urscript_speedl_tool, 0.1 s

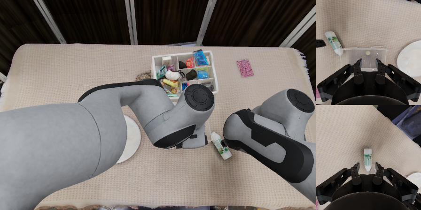R 283 763 153, -16 98 -9, -87 -18 -45, 53. L 102 755 180, 0 100 0, -99 0 -13, 45. Camera 860, 2 94 35, 100 -2 0

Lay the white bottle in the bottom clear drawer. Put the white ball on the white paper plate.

speedl(in_tool([-0.013, -0.002, 0.022, -0.02, -0.04, 0.00]), a=5) # right
rq_move(96) # right
speedl(in_tool([0.000, 0.000, 0.000, 0.00, 0.00, 0.00]), a=5) # left
rq_move(119) # left
